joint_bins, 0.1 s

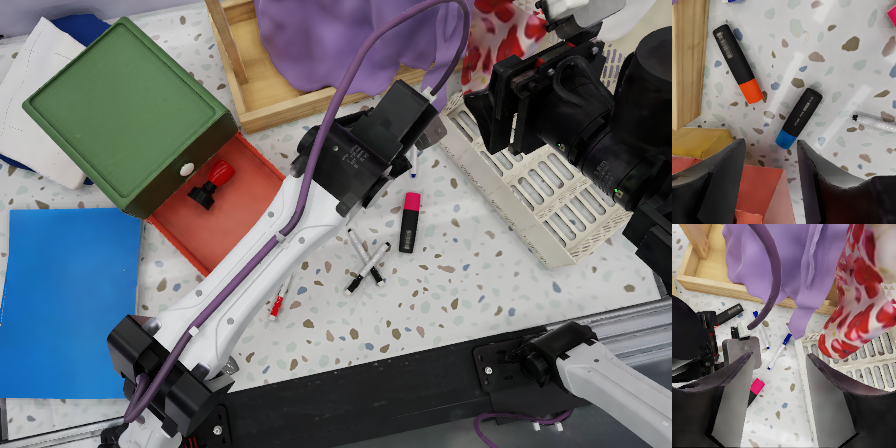R joints 15 67 79 -38 0 -1, 337 -210 326, 86 24 -45, 27 -96 1, 46. L joints -52 129 124 -64 -13 19, 344 -53 130, 40 -14 -90, -86 -40 -32, 43. Camera 147 -4 758, 18 -3 -98, -21 -98 0

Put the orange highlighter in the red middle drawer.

128 128 129 128 128 128 133 134 130 125 135 133 122 127
